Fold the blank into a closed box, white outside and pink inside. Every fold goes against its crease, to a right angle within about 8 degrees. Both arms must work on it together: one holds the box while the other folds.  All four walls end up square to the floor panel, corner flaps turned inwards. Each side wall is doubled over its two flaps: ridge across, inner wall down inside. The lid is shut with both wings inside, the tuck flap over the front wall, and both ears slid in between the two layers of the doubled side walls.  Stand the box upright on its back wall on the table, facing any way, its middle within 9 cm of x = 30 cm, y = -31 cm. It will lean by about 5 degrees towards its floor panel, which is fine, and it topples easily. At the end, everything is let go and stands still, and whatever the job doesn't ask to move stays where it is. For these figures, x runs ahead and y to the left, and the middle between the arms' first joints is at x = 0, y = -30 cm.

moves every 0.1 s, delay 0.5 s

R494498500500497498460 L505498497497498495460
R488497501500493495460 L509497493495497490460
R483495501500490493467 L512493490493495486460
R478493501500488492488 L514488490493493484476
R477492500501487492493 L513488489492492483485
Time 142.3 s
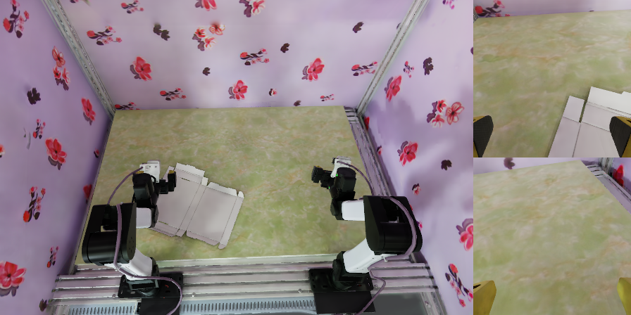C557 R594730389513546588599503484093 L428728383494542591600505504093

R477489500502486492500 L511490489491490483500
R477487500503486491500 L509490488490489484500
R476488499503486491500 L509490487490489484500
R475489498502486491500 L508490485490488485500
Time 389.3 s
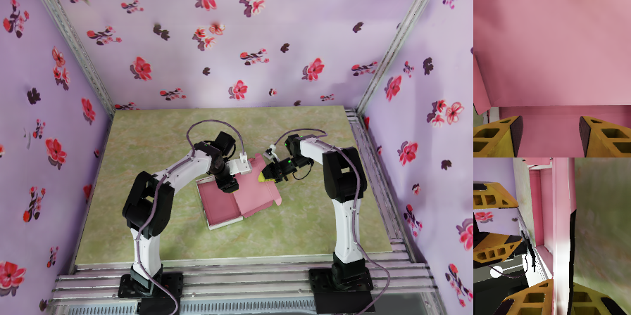C557 R523729374414541469539591513002 L501727369536593510530499405046

L510489478512492499500
L511491484513491499500
L509494484514491499500
L507491491512492498500
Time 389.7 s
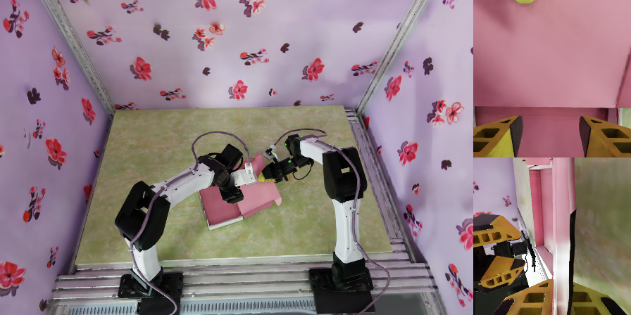C557 R523729374414541469539591513002 L505727358533593516532505405046

L506488496512492497500
L506487499511492497500
L505488496511493497500
L506488494510494497500
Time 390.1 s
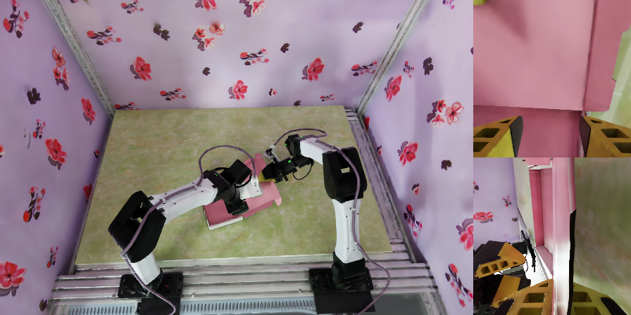C557 R523729374414541469539591513002 L508729349531593521533511406046

L504488496510494497500
L504487498509494497500
L504487498509494496500
L503487497509494496500
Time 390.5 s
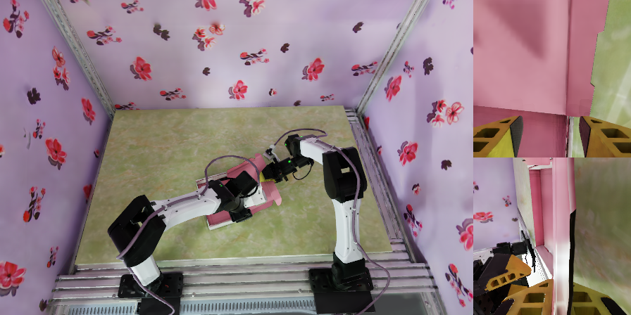C557 R523729374414541469539591513002 L510730346528592527536516408046

L502487498508495496500
L501486501508495496500
L501484504508496496500
L501485504507496496500
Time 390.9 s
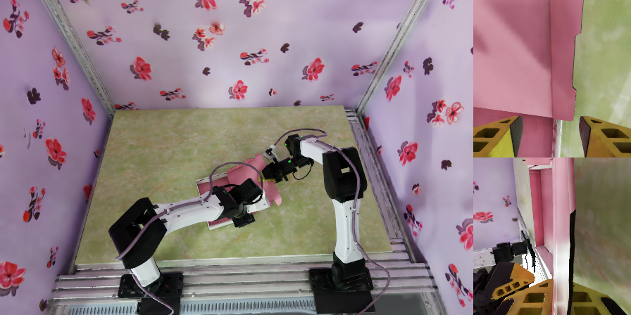C557 R523729374414541469539591513002 L512731343527592530537519409046

L501485503507497496500
L501485502507497496500
L501486502506497496500
L501491502504498497500
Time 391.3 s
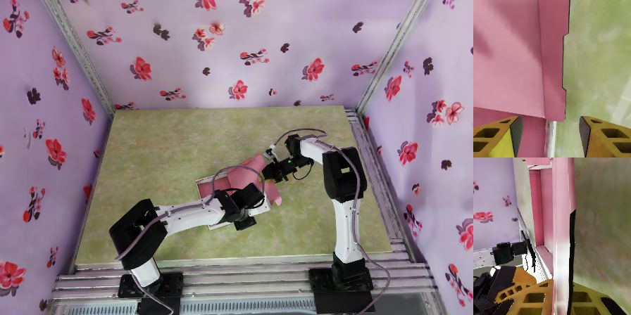C557 R523729374414541469539591513002 L512732342526591531538520410046

L500498502
L499502501
L499502500
hold
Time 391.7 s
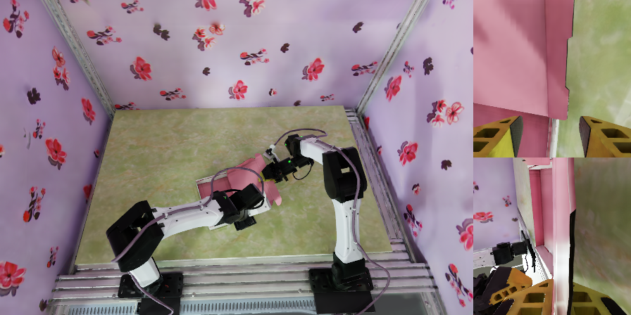C557 R523729374414541469539591513002 L512729342528589536540523411046

hold
L504509501501499501500
L507517503503498502500
L507518502502499502500
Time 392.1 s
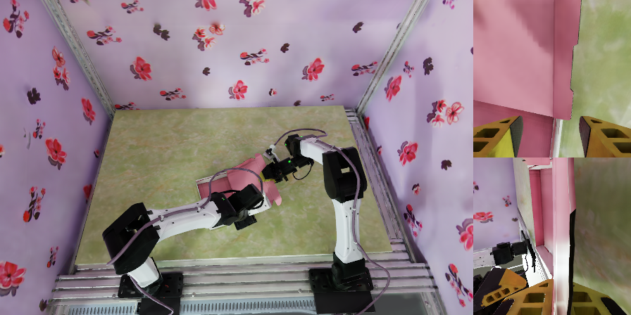C557 R523729374414541469539591513002 L512728343528588538542525412046

L505522503501499503500
L503521505501498503500
L500517509501498503500
L498513511
L497511510
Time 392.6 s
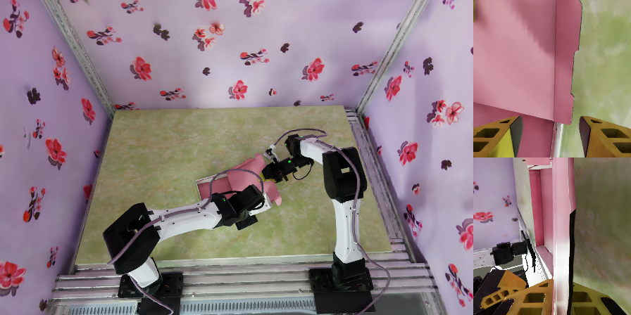C557 R523729374414541469539591513002 L514729343529587541542527413046

L496510509497502502500
L495509511494503501500
L495509511491505500500
L499508506491506500500
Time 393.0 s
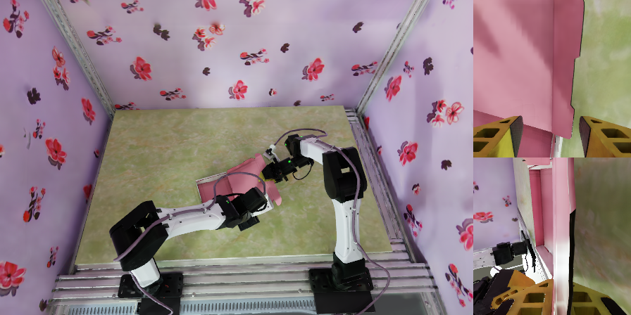C557 R523729374414541469539591513002 L515731344528586543543528414046

L503507500489508499484
L506507496487510499484
L506506496484510498491
L505506496483511498500
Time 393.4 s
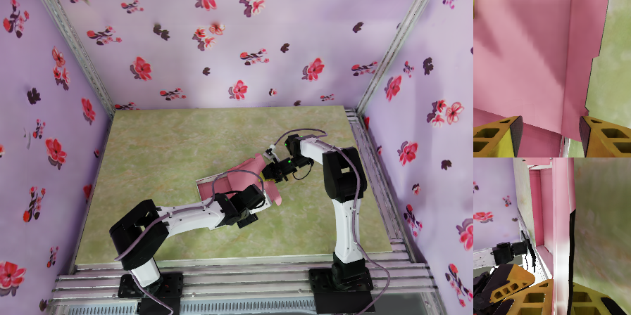C557 R523729374414541469539591513002 L513731348527586542545527415046

L505507493482511497488
L505508490481512497488
L505508488481512498484
L505506488483511498490
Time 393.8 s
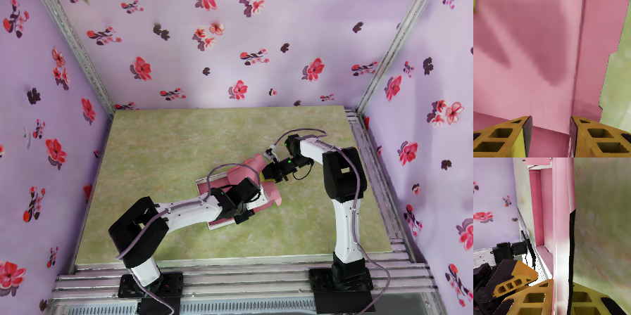C557 R523729374414541469539591513002 L513732349532588534542519411030

L504505488486509498492
L502505489488508499500
L502505491489507499500
L502505493490506499500
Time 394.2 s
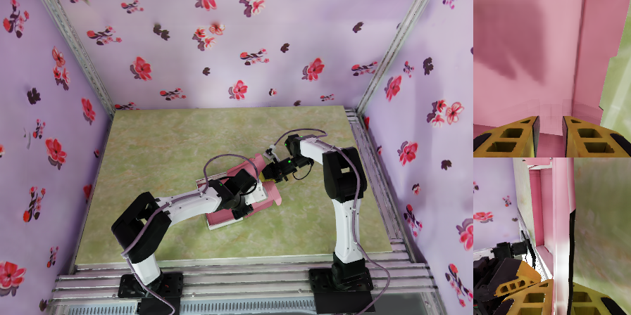C557 R523729374414541469539591513002 L513732349537590521537506407014

L502504495492505499500
L502504495493505500500
L502504496493504500500
L502504496494504500500
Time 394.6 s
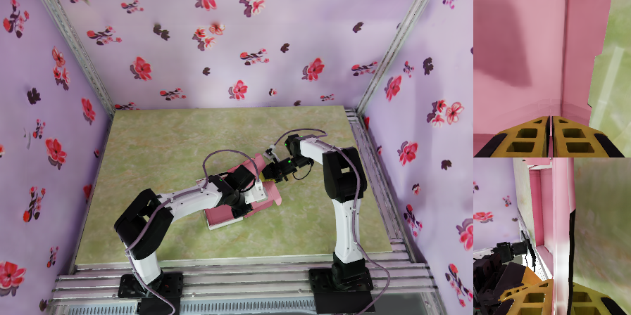C557 R523729374414541469539591513002 L514733347540591513533499405003

L501504496495503500500
L499503496496502500500
L500501497
hold
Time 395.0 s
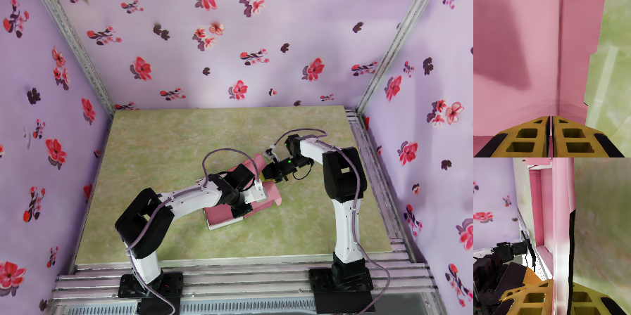C557 R523729374414541469539591513002 L514733347541591509531496405003

hold
hold
hold
L500500501501500501517
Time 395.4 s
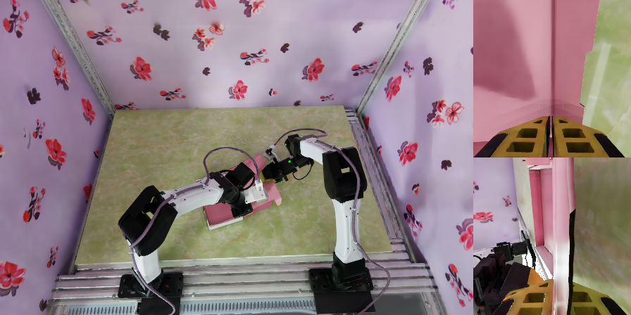C557 R523729374414541469539591513002 L514734346541591504528491405003

L500500501501500501517
L500500501501500501510
hold
hold
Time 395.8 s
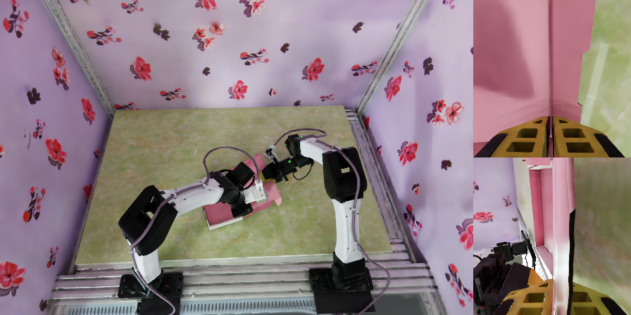C557 R523729374414541469539591513002 L514734346541591503528491404003

hold
hold
hold
L494490504505497502520
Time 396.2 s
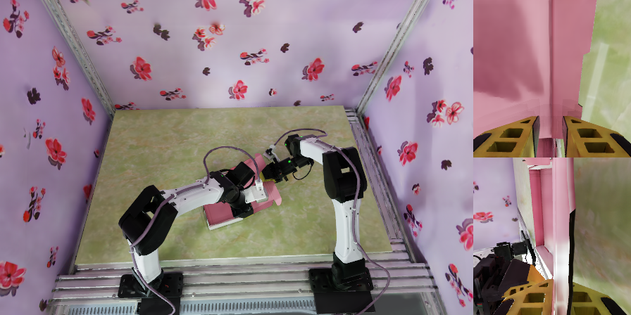C557 R523729374414541469539591513002 L514734346541591503528491404019

L488480507509495503520
L490479499516492504517
L495478491521490504507
L500482482524488504500
L502489482525486504500
L502499495525483503500
L501502506524483501500
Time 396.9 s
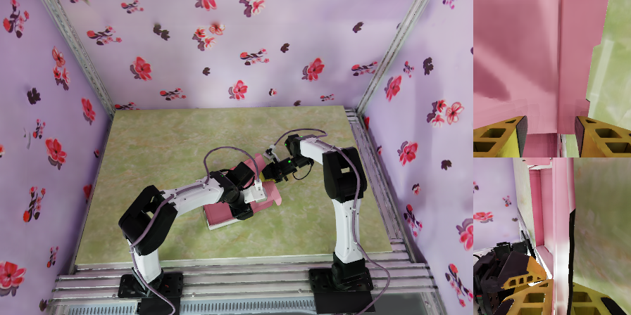C557 R523729374414541469539591513002 L512733348536593509531497405042

L502503512522484499500
L501501514516486498500
L501505512512489498500
L500508510509491498500
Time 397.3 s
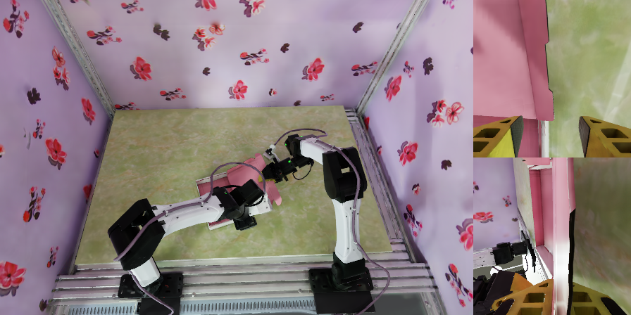C557 R523729374414541469539591513002 L514731338528592529533519407045

L501509508508493498500
L501510506507494499500
L501511505507494499500
L500510504507494499500
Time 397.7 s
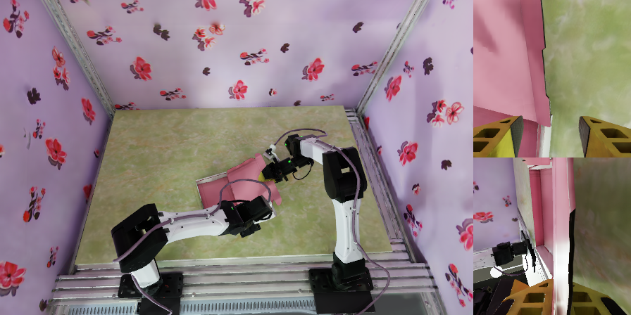C557 R523729374414541469539591513002 L515731340522586545540534415045

L499507503506495498500
L498504503505495497500
L497503503504496497500
L497503502503496498500
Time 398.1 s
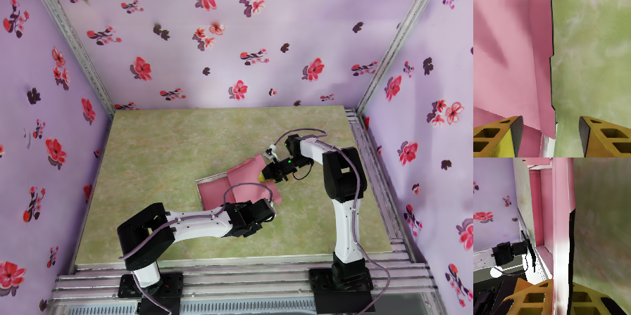C557 R523729374414541469539591513002 L516734342520584550542539418045

L497504501502496498500
L497504501502496498500
L497503500502497498500
hold
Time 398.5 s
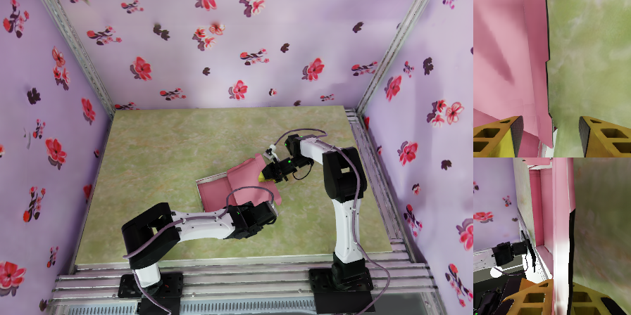C557 R523729374414541469539591513002 L517735342519583553543541420045

hold
L502498501
L501498501
hold
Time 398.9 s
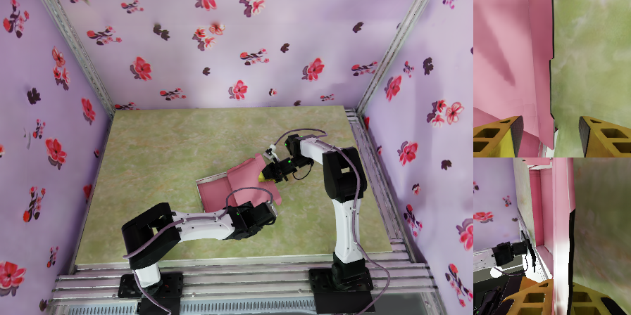C557 R523729374414541469539591513002 L516736342518582554546542421045

hold
hold
L499499503
L498500507
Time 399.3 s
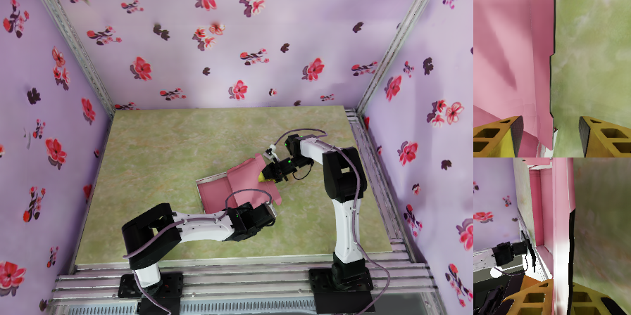C557 R523729374414541469539591513002 L516736343519581555547542422045

L497500511
L497500513
L495499514496503500500
L496499512492505499500
L498498508489508498500
L500495505488509496500
L503493502490509497500
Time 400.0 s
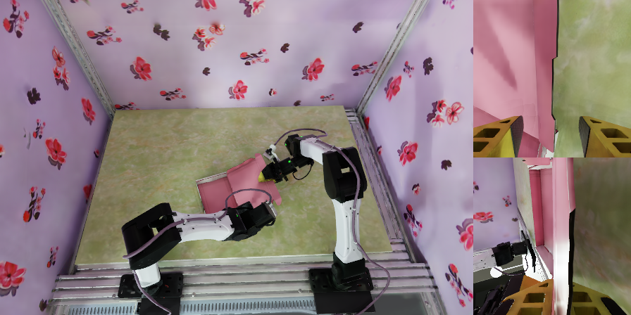C557 R523729374414541469539591513002 L516735344519581556548542423045

L505491498488510495485
L507488496486511494485
L508486497483512493491
L508485497482512492500
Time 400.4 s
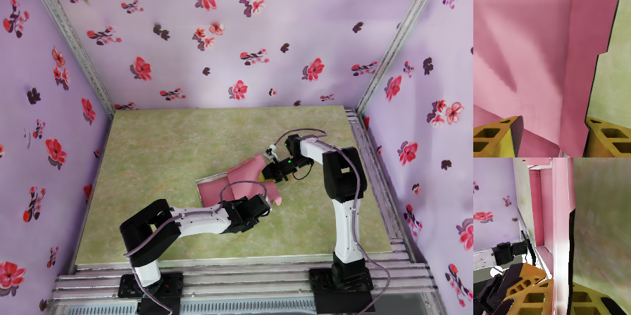C557 R523729374414541469539591513002 L513737348520584551547537420045

L508486494480513491487
L508488491479514491488
L507489491480514492484
L507490493481513492490
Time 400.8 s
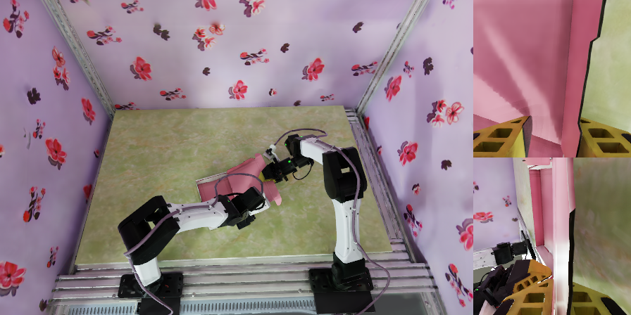C557 R523729374414541469539591513002 L512738349524588540544527414031

L506493493485511494492
L505494495489509495500
L505494496492507496500
L504495499493505496500
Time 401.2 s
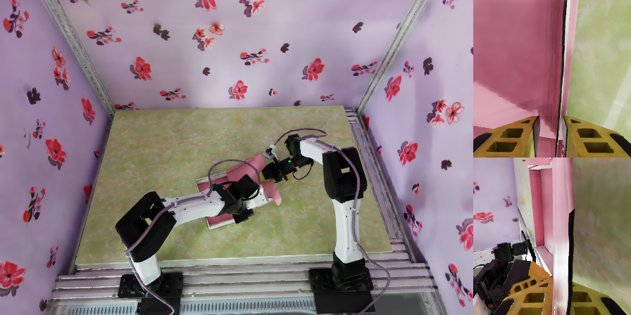C557 R523729374414541469538591514002 L513735348533592522538508408014

L504495499494504497500
L504495499495504497500
L504495499496504497500
L504495499496504497500
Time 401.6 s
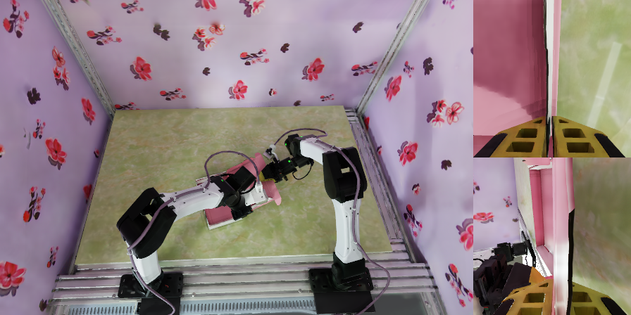C557 R523729374414541469538591514002 L513735346538592510532497405003

L504495499497503497500
L503496499498502498500
L503497499
L501499499
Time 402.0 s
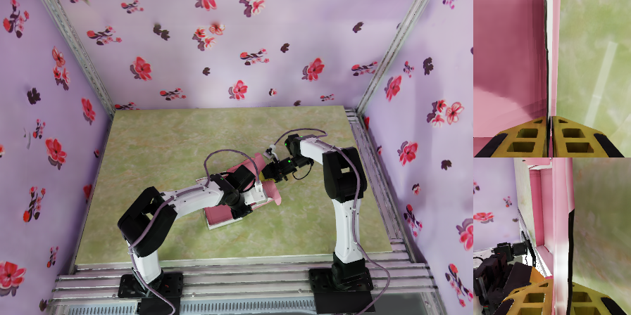C557 R523729374414541469538591514002 L513735346538592507531495405002

L499501498
L498502498
L498502499
L498502499
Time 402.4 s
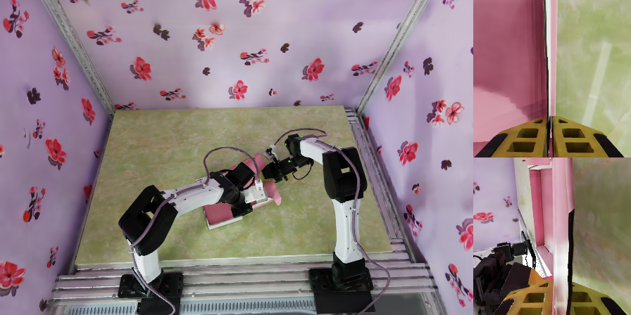C557 R523729374414541469538591514002 L514733347541591505529492404002

L498502499
L498502499
L498502499
L498502499
L499502499
L499501499
hold
hold
L499501499500500500518
L499501499500500500518
L500501500500500500510
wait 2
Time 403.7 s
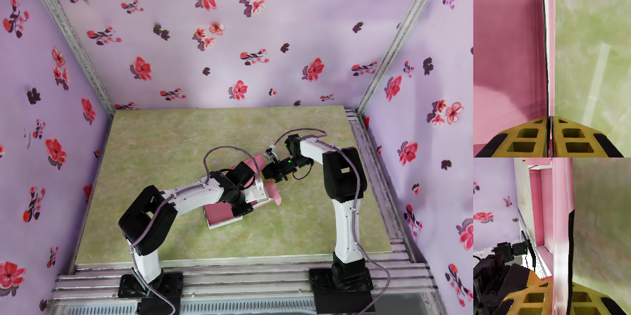C557 R523729374414541469538591514002 L515733346541591504528492404002

hold
hold
hold
L500500500504498501490
